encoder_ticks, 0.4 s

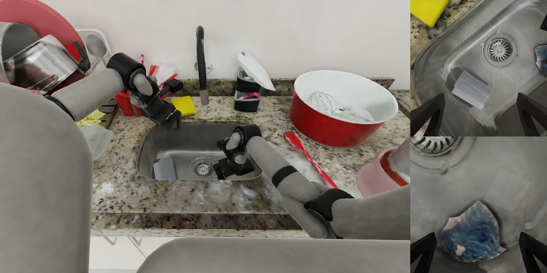R joints -12 -3 -25 -77 19 81 10, 488 -15 -118, 7 10 -99, 41 -91 -6, 86. L joints -40 49 -36 -104 46 67 -16, 556 196 90, 31 -25 -92, -61 -79 1, 74. Torso joints 688. Base. Camera 65 59 532, 70 3 -72, 2 -100 -2
1916,2010,1764,1171,2262,2972,2161,86,1596,2600,1644,870,2571,2815,1863,74,688,0,0,2048

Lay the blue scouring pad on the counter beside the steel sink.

1920,2010,1764,1171,2266,2972,2166,90,1596,2600,1644,870,2571,2815,1863,74,688,0,0,2048
